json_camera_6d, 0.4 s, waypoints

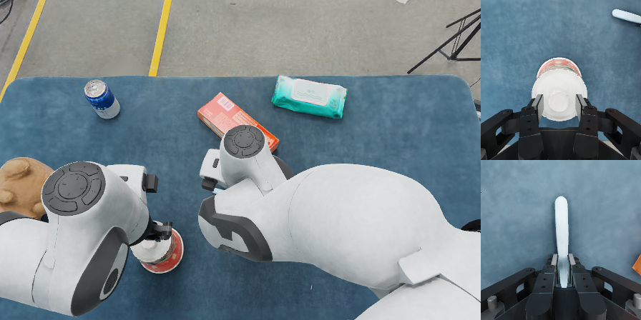R 4 93 870, -1 38 92, 29 -88 37, 11. L -192 153 692, -1 37 93, 100 2 0, 41. Camera 859, 1 -39 -92
{"right": {"position": [0.004, 0.093, 0.870], "rotation": [-0.957, -0.271, 0.107, 0.292, -0.883, 0.368], "gripper": 0.011}, "left": {"position": [-0.192, 0.153, 0.692], "rotation": [0.023, -0.928, 0.373, 1.000, 0.025, 0.000], "gripper": 0.041}}

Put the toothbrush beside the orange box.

{"right": {"position": [0.004, 0.035, 0.793], "rotation": [-0.935, -0.328, 0.134, 0.355, -0.861, 0.364], "gripper": 0.000}, "left": {"position": [-0.175, 0.085, 0.683], "rotation": [0.276, -0.936, 0.218, 0.958, 0.250, -0.139], "gripper": 0.085}}
